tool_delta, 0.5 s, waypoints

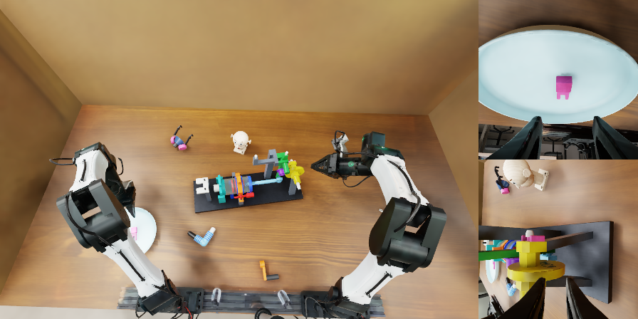R 261 750 388, -74 60 30, 65 76 8, 18. L -380 821 242, 11 88 -46, 97 0 24, 40. Camera 895, 0 87 49, 100 0 0

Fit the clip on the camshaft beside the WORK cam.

L505499518499497503501
